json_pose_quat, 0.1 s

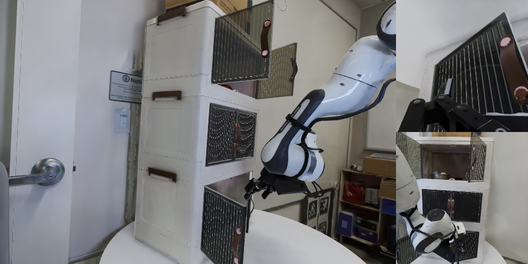R 720 -113 173, 56 -4 -83, 11 99 3, 88. Camera 154 571 440, 82 -57 -2, -57 -82 6
{"arm": {"position": [0.720, -0.113, 0.173], "rotation": [0.293, 0.057, 0.954, -0.004], "gripper": 0.088}}

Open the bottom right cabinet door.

{"arm": {"position": [0.680, -0.163, 0.207], "rotation": [0.269, 0.037, 0.962, -0.009]}}
